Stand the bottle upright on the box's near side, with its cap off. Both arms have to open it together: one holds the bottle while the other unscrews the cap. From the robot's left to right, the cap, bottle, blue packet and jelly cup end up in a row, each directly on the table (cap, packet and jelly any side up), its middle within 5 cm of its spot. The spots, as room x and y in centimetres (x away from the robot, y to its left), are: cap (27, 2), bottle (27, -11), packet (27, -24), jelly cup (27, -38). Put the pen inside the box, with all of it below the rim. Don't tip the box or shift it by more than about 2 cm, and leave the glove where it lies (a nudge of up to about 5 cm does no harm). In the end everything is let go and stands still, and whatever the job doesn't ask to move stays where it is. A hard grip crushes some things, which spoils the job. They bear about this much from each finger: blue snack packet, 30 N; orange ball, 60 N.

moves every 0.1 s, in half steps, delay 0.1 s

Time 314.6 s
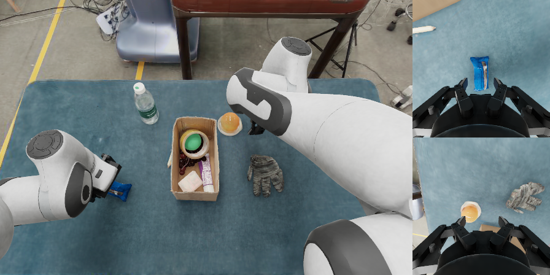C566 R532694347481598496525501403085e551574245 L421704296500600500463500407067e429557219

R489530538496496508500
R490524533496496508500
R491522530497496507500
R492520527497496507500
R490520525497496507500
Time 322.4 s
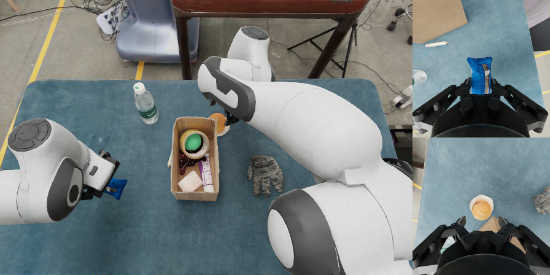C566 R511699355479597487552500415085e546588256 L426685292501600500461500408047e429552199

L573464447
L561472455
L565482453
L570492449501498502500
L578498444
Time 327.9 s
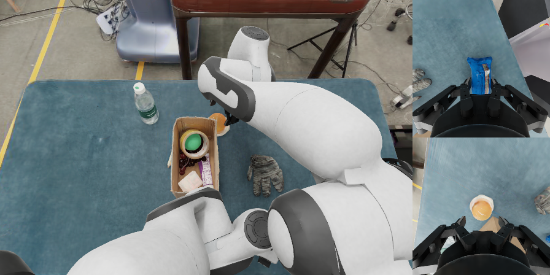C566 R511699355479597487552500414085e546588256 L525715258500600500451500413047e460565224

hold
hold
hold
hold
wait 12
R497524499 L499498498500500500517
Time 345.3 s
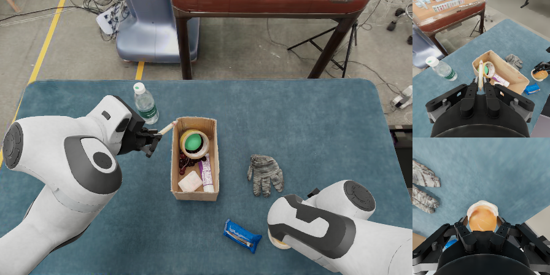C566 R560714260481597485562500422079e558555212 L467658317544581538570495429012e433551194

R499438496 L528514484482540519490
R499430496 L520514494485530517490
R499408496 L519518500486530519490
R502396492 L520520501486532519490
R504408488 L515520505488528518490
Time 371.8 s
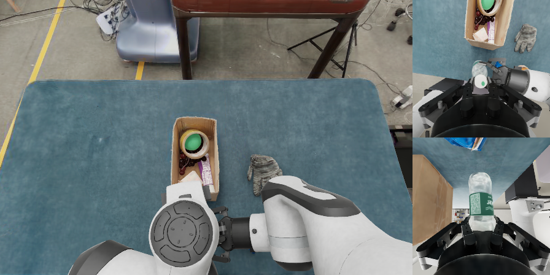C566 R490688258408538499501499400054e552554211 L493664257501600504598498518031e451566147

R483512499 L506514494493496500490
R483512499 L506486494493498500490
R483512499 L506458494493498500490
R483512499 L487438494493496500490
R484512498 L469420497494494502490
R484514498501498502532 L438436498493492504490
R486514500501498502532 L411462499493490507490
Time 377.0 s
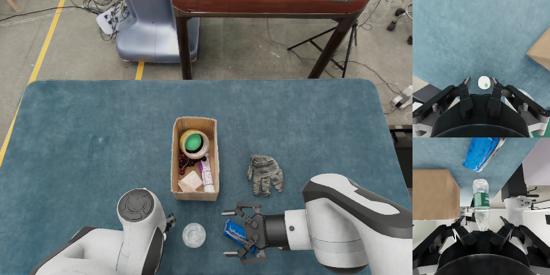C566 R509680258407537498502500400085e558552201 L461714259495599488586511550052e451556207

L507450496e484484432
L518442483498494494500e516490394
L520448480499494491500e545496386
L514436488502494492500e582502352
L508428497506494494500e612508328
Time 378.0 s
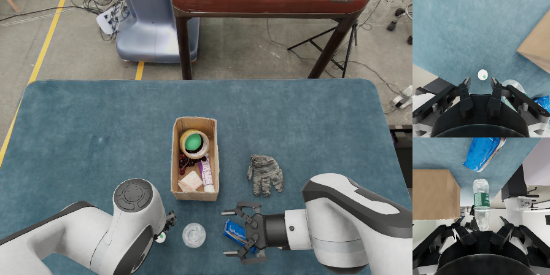C566 R509680258407537498502500400085e558552201 L462703259496599485587511549052e433552201

L494464492507496503500e713540328
L497472488507498503500e724542335
L498480489507498503500e731544345
L496486491507498503500e734544350
L496490491507498503500e738544355
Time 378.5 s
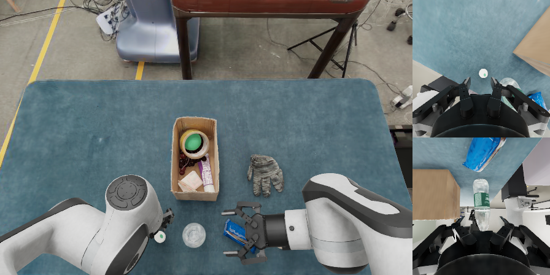C566 R509680258407537498502500400085e558552201 L462698259496599485586511549052e429551196

L496492491504498502500e740544359
L496494491e741544360
L496494491506498501500e741544360
L497494492506498501500e741544360
L498494494e743544364
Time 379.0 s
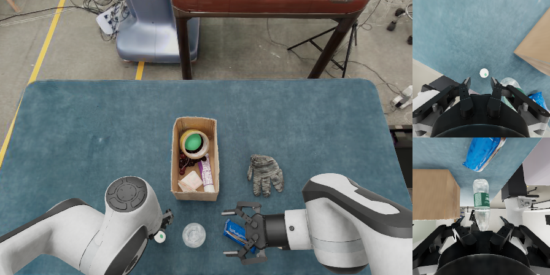C566 R509680258407537498502500400085e558552201 L461698258495599486586511550052e428551194

L501496497e748544367
Le754546376
Le757546381
L502502503e760546386
L502504503e761546387
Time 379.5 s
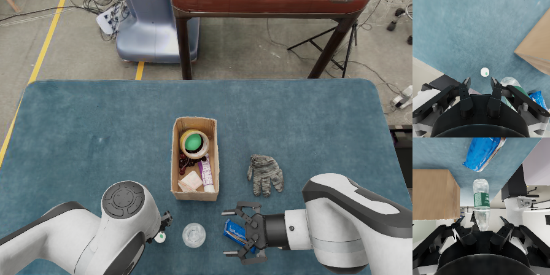C566 R509680258407537498502500400085e558552201 L461697258496599487586510551052e426551192

L503504505e761546387
L502504503e761546387
L502504503e761546387
L502504503e761546387
L501504502e761546387
L501504502e761546387
L501504502e760546386
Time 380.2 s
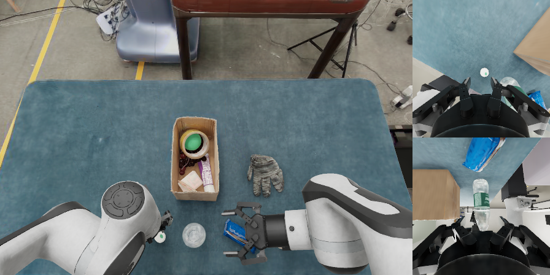C566 R509680258407537498502500400085e558552201 L461697258496599488586510551052e426551192

Le760546386
Le759546384
Le758546382
Le757546381
Le756546379
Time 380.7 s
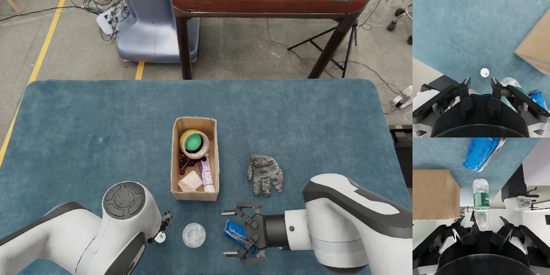C566 R509680258407537498502500400085e558552201 L461697258496599488586510551052e427551193

Le756546379
Le756546379
Le756546379
Le756546379
Le756546379
Le756546379
Le756546379
Le756546379
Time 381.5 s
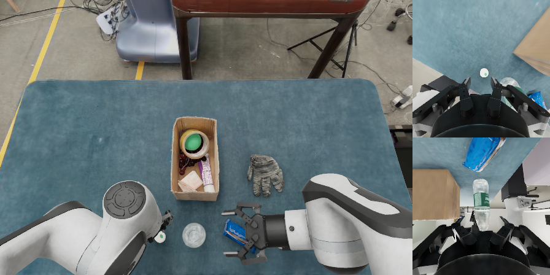C566 R509680258407537498502500400085e558552201 L461697258496599488586510550052e427551193

Le756546379
Le756546379
Le756546379
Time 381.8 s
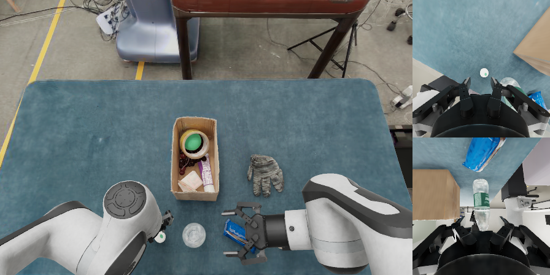C566 R509680258407537498502500400085e558552201 L461697258496599488586510550052e427551193

done
